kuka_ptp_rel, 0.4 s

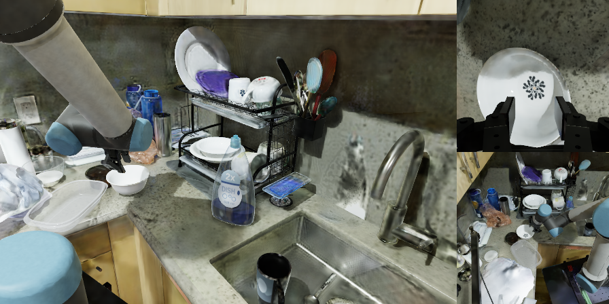R joints -141 -83 132 -163 -91 92, 313 417 136, 34 25 -91, -73 -54 -42, 35. Camera -8 -398 552, 63 66 -41, 73 -68 3

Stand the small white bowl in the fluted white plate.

PTP_REL {A1 0.62, A2 0.87, A3 0.82, A4 -1.74, A5 -0.36, A6 0.46}
GRIP(35.6)
